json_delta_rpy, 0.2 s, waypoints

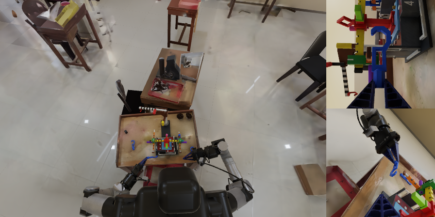R 280 -122 186, -19 95 -25, 71 31 63, 0. L 311 161 104, 75 -66 -6, -9 -1 -100, 14. Camera 51 19 1338, 50 -1 -87, -4 -100 -2

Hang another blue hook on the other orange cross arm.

{"right": {"position": {"x": 1.0, "y": -0.9, "z": 0.9}, "rotation": {"roll": 0.2, "pitch": -0.1, "yaw": 0.0}}, "left": {"position": {"x": 7.6, "y": -8.3, "z": 8.0}, "rotation": {"roll": -0.1, "pitch": -1.1, "yaw": -3.0}, "grip": 0.00}}
